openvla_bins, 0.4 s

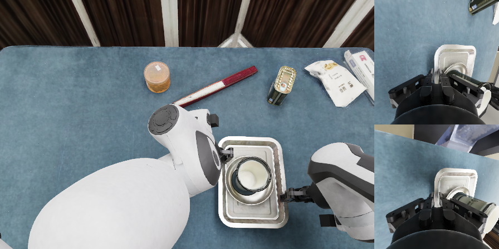R 279 202 759, -42 33 85, -91 -17 -39, 13. L 92 106 799, 42 36 83, 91 -13 -40, 14. Camera 848, 1 -37 -93

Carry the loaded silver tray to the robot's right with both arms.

206 124 130 128 128 128 0 206 124 130 128 128 128 0
